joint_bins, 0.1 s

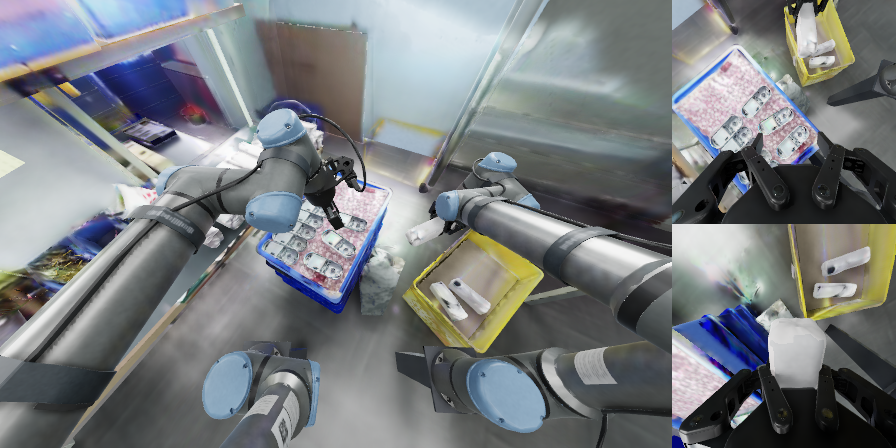R joints -83 -99 -115 -60 101 70, 483 -324 702, -9 18 -98, -90 -44 0, 56. L joints -95 -78 -110 -75 75 62, 410 66 895, 11 -27 -96, -93 -36 0, 83. Camera 86 43 1364, 53 4 -85, 2 -100 -3

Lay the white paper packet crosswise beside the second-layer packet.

138 133 129 126 128 147 50 119 117 135 133 128 125 243
